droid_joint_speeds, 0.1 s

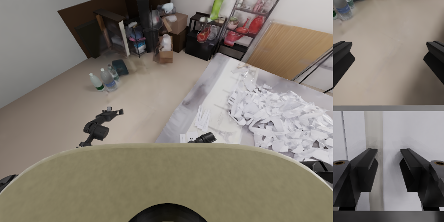R joints -85 94 73 -48 -9 44 22, 385 -208 18, 18 0 -98, 1 -100 1, 28. L joints -81 -91 105 -99 19 45 -21, 605 405 284, 74 1 -67, 1 -100 0, 78. Torso joints 433. Base. Camera 119 0 1046, 53 0 -85, 0 -100 0

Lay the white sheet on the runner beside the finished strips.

[0.02, 0.01, 0.01, 0.07, -0.01, -0.04, 0.00, 0.62, 0.00, 0.00, 0.00, 0.00, 0.00, 0.00, 0.00, 0.00, 0.000, 0.000, 0.000, 0.00]
